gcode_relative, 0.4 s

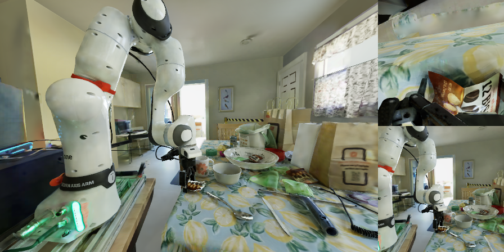R 302 186 1, 0 0 -100, 43 90 0, 88. Camera 278 -375 347, 6 99 -9, 100 -6 -3

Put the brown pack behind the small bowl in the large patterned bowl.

G91 G1 X-0.4 Y-0.1 Z3.6 A0.0 B0.0 C0.0 S86.8
